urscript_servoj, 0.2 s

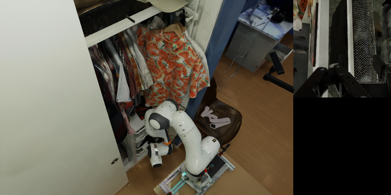R joints 6 51 15 -144 -133 88 82, 461 11 -71, 83 -48 -28, -32 -1 -95, 54. Camera -71 483 1409, 45 -37 -81, -64 -77 0
servoj([0.1061, 0.8853, 0.2610, -2.5125, -2.3227, 1.5417, 1.4377])
rq_move(101)

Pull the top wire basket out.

servoj([0.1026, 0.8925, 0.2544, -2.4919, -2.3319, 1.5553, 1.4286])
rq_move(102)
